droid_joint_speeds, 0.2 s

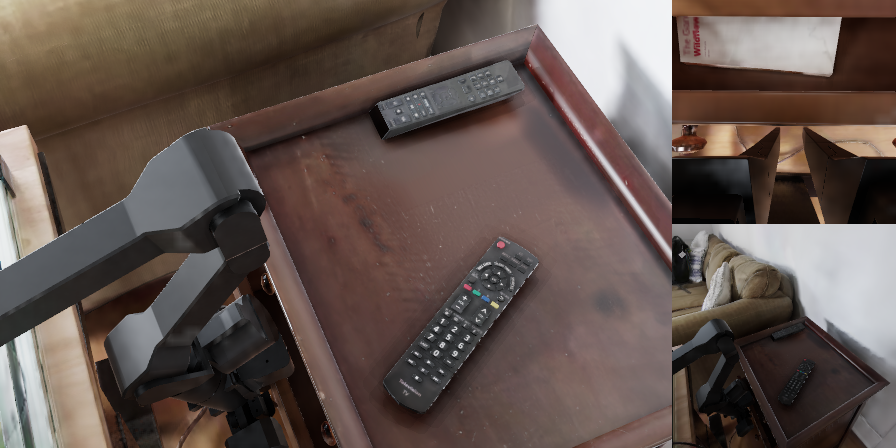R joints 5 164 35 65 1 3, 277 22 55, 46 2 -89, 4 -100 0, 20. Camera 236 -339 1013, 18 50 -85, 94 -34 0

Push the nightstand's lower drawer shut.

[0.00, 0.22, 0.15, 0.22, 0.02, -0.02, 0.77]
